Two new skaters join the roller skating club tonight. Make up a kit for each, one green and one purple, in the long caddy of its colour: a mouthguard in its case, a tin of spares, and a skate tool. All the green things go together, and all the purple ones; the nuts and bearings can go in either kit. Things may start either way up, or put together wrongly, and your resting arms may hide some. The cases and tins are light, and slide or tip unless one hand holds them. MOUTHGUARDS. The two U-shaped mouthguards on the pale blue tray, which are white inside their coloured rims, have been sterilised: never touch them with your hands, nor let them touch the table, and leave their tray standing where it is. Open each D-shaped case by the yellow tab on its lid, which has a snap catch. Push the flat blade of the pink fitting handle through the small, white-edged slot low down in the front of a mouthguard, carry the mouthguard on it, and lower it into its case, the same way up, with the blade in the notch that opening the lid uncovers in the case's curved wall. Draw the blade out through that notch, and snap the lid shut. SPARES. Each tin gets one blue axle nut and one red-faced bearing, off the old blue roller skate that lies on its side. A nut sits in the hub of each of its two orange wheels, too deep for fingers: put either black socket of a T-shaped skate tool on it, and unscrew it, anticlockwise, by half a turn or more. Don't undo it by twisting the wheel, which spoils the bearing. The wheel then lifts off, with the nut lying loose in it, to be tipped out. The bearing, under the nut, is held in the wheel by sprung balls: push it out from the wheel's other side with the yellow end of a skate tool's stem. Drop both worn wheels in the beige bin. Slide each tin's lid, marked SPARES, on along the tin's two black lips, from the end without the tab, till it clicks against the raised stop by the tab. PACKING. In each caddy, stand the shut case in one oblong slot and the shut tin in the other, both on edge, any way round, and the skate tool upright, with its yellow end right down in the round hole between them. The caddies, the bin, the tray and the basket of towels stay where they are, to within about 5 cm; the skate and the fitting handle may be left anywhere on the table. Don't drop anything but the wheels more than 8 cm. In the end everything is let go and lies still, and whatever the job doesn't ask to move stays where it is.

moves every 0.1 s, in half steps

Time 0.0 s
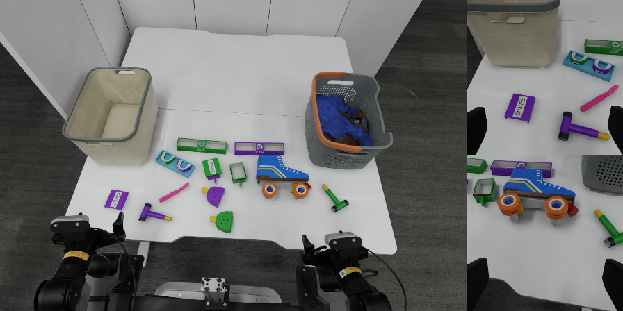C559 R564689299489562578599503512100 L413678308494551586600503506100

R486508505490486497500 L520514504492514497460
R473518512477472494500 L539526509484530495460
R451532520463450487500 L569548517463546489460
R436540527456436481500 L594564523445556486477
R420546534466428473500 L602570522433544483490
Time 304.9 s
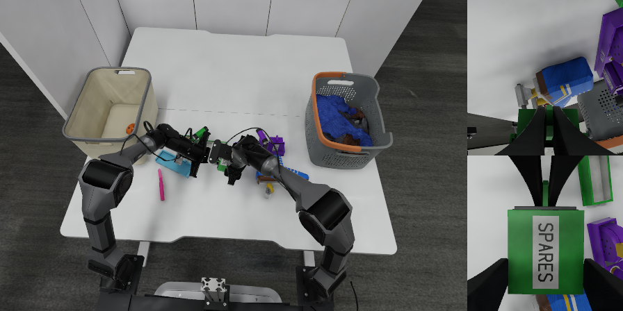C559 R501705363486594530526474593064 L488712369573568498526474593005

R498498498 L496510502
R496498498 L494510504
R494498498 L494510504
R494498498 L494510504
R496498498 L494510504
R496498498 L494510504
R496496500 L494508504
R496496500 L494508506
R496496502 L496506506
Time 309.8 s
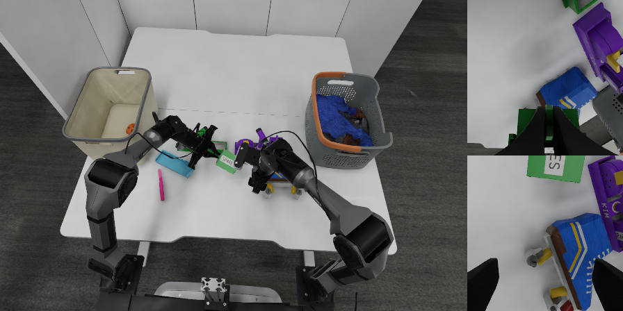C559 R526693349494596527537477590082 L488711376560580504552458575005

R644502447498532498500 L492508579571560561497
R642502447500536500500 L490508581569556563497
R642502447502540502500 L490506583567554565497
R621500455504538502500 L490502579563550563497
R598500465504534502500 L492498579559546562497
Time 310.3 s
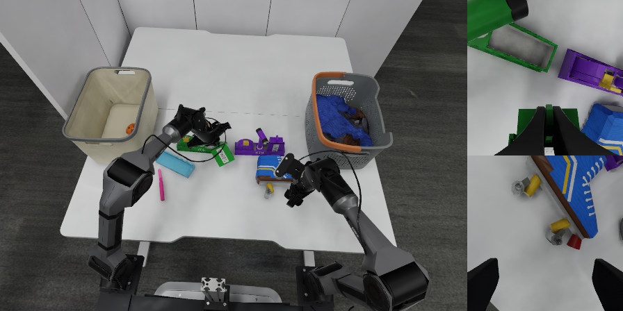C559 R554693338502596528560477577082 L486711390528593525590466527005

R555500480502520500500 L494496579555544560497
R525500492502508500500 L496494581555542560497
R508498499 L497496570546536553497
L499496562539528543497
L503494544526518526497
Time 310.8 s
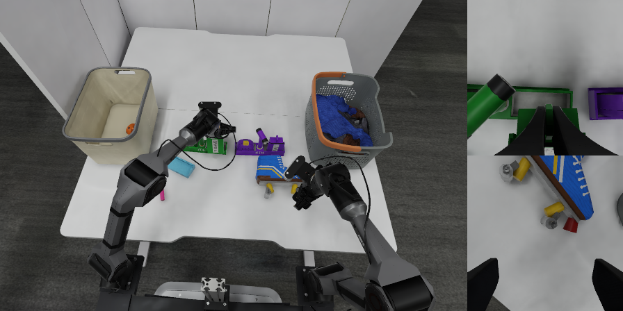C559 R559693336503596528565476573082 L484711402504589546600497497005

L506492530517510513497
L509492519512506503497
L511494515510504501497
L511494515508504501497
L511496513508504501497
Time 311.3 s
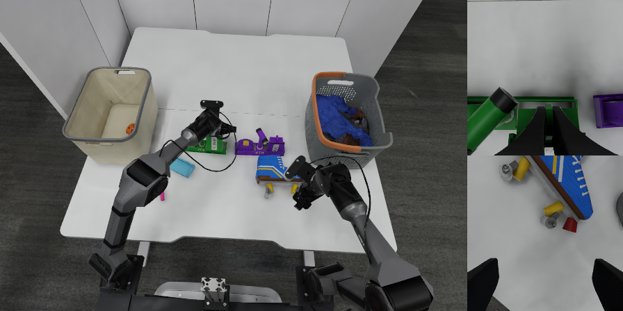C559 R560693336503596529564476573082 L485711404502587549600501494005

L509496511506504500497
L507496508
L502498506
hold
hold
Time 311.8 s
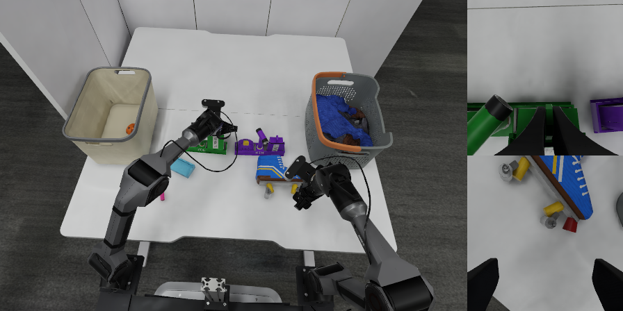C559 R560693336503596529564476573082 L486711405503586551600500492005

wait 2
L497500512
L496500522500498500497
L496512520
L491524511
L490532503
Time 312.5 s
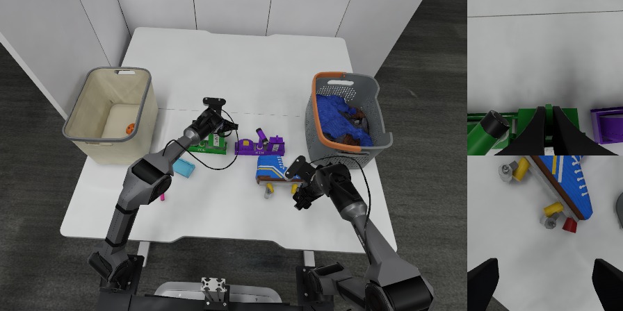C559 R560693336503596529564476573082 L486712408504585552600501492005

L494532500
L496528498
L496526496
L494520500
L494514504
